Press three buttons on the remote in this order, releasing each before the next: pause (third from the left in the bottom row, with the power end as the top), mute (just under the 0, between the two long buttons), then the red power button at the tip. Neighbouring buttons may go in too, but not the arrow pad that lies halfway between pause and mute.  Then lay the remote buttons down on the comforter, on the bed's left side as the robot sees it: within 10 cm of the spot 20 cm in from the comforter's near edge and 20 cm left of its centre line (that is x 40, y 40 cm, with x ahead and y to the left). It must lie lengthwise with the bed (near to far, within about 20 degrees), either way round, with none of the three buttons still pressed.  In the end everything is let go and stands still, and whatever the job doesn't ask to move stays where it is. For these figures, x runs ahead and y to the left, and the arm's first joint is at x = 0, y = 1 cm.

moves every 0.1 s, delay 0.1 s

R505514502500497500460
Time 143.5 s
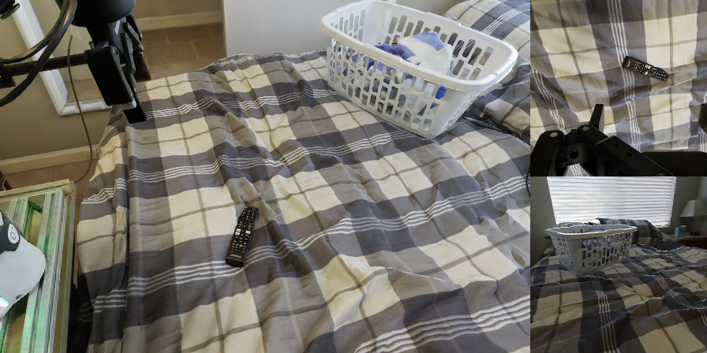C545 R460567351513599507485495599088e333504329

R510528505500493501460
R515541507499490501460
R515536506500491501460
R516538506500490500460
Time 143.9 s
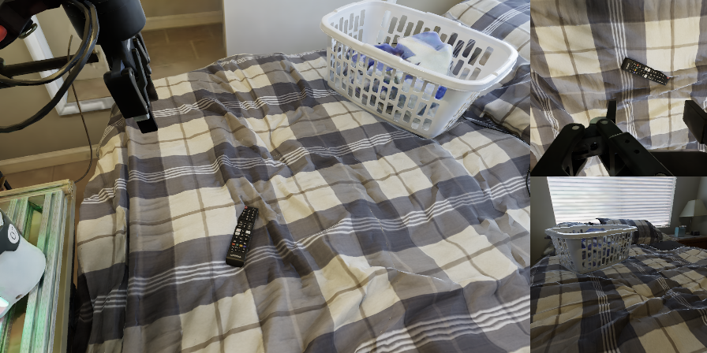C545 R462575353511599507480496598056e336502329

R518539505500489500460
R519543506500488500460
R515535504500490500463
R516536504499489500473
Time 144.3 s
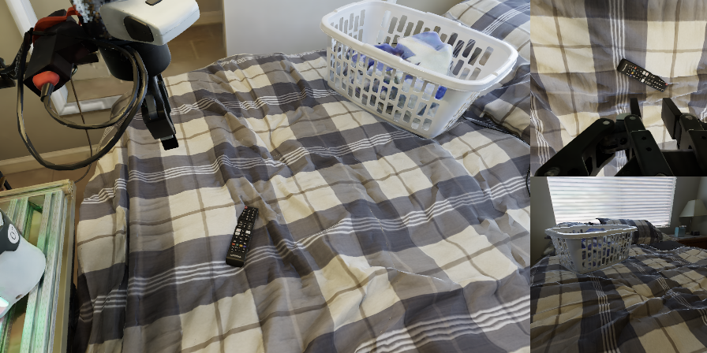C545 R466587355509599508471495596017e343498329

R517538504499488500482
R518542505499486499492
R515535503499489500500
R516538503499488500500
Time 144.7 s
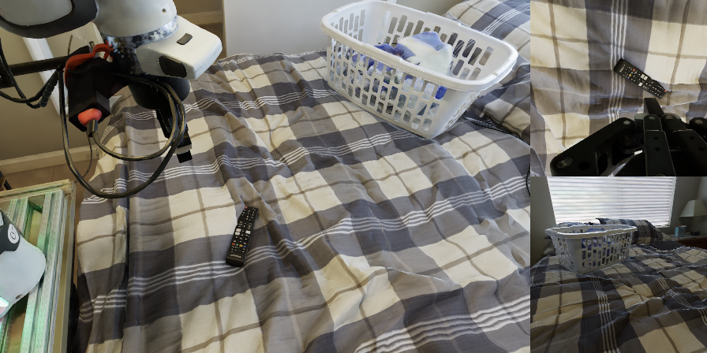C545 R469598356508599508461495592000e353494330

R517539504499487500500
R519544505499486500500
R515536503499489500500
R516538504499488500500
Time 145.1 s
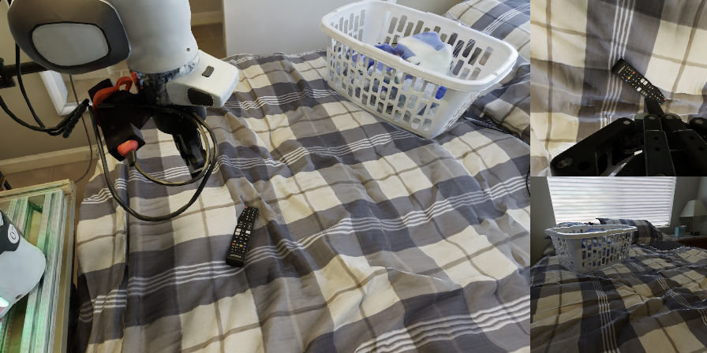C545 R473609358506600508451496587000e364491332

R517539504500486500500
R519543506500485500500
R516536505501488500500
R517538505500488501500
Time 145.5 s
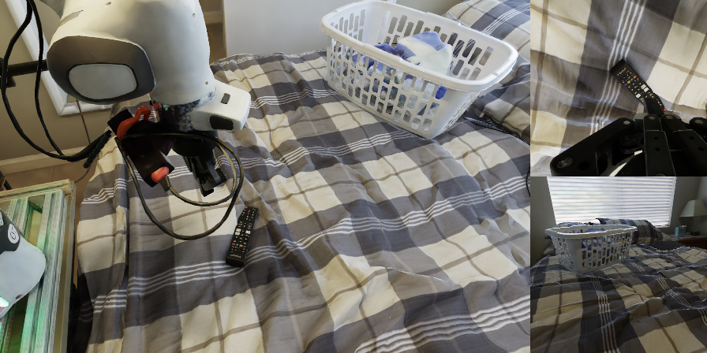C545 R475620359504600508440496580000e376490335

R519539505500486501500
R521543506500484500500
R520535504500487500500
R520538504499486500500
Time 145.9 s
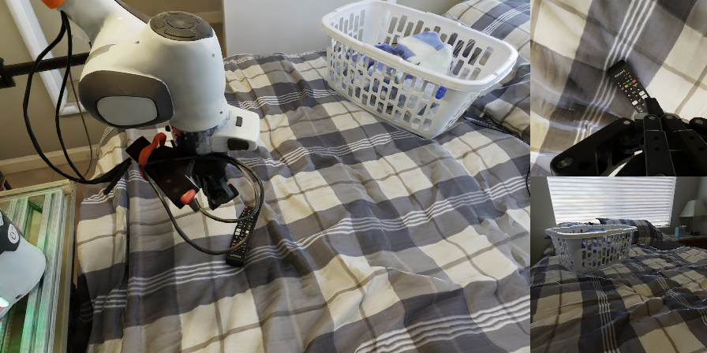C545 R478632360501600508430495571000e389491340

R520540504499484500500
R520541504499483500500
R520546503499481500500
R520549503499479501500
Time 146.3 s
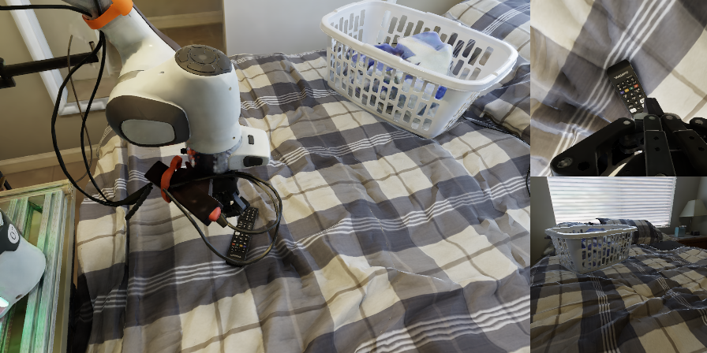C545 R481643361498600508420494560000e402494348

R519543504499482500500
R518541504498482500500
R516537503499483500500
R515532502500484500500
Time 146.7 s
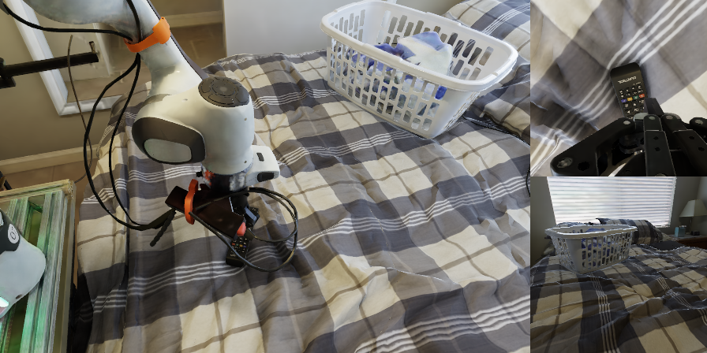C545 R483655363495600505410493544000e414500355

R514524500500487499500
R513520499500488499500
R511516500501490499500
R509513501501491499500
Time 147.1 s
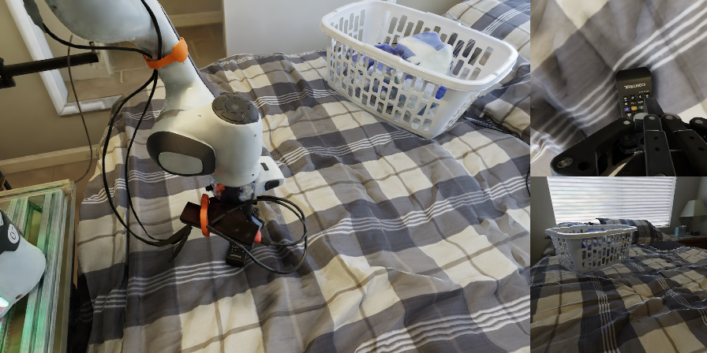C545 R484662362493600503406492532000e420504358

R509511501501492499500
R509510501501492499500
R509510501501493499500
R509510500501493498500
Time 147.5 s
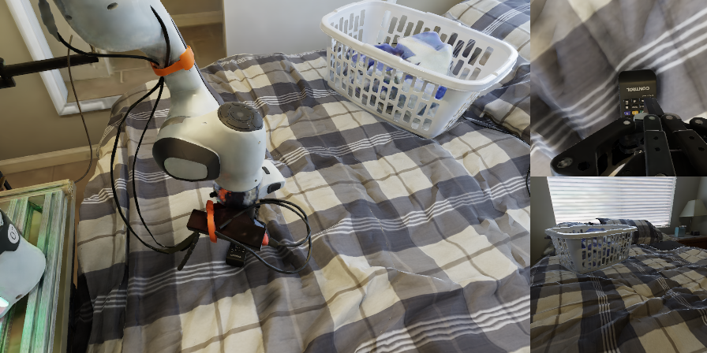C545 R485666363492600503404491525000e424507358

R508508500501494498500
R507505499501496498500
R507502500501497498500
R508500500
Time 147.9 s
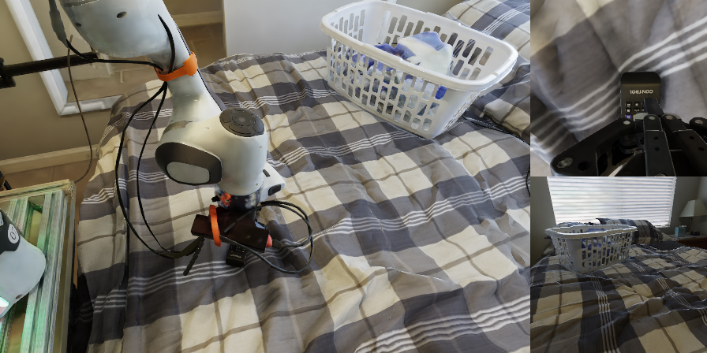C545 R485668363492600502403491521000e425508359

R508499500
R507499500
R505499499
R503500499
